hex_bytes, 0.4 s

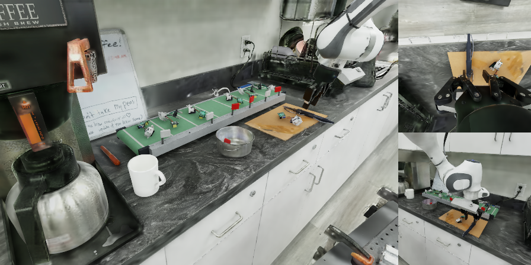R 440 364 859, -13 98 15, -78 -1 -62, 55. Camera 425, 0 49 87, 100 1 0

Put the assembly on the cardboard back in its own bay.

7F7AF18338A667F9C961C
